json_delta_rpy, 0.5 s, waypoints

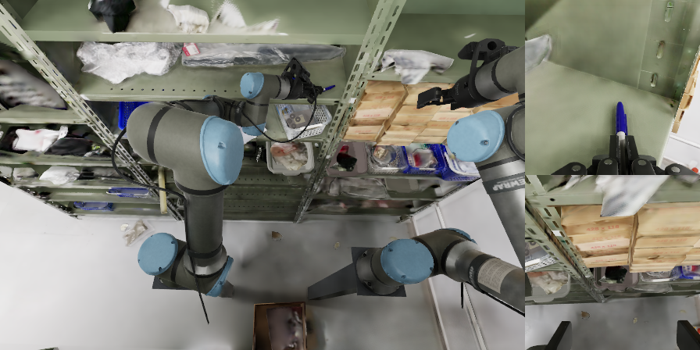R 374 -410 918, 48 1 -88, -2 -100 -2, 88. L 594 -139 764, 41 -81 -42, -89 -46 1, 8. Camera -138 45 1442, 48 2 -88, 3 -100 -1

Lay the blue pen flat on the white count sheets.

{"left": {"position": {"x": -3.6, "y": 6.3, "z": 18.3}, "rotation": {"roll": -0.1, "pitch": -0.5, "yaw": 0.0}, "grip": 0.00}}
